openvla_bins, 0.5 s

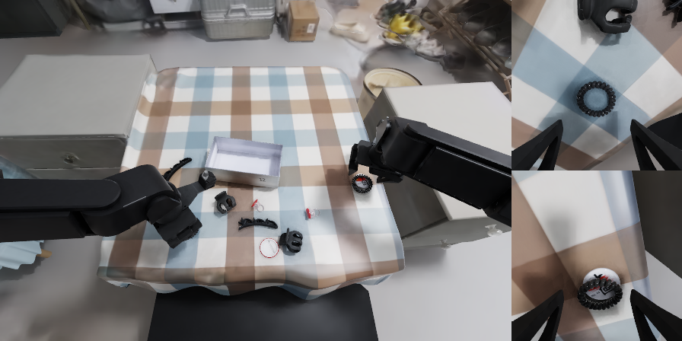R 281 12 585, 0 48 88, 95 28 -16, 69. L -164 114 497, 0 49 87, 65 66 -37, 69. Base. Camera 545, 0 -49 -87

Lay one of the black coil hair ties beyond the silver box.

128 133 136 128 128 127 179 128 128 128 128 128 128 181 128 128 128
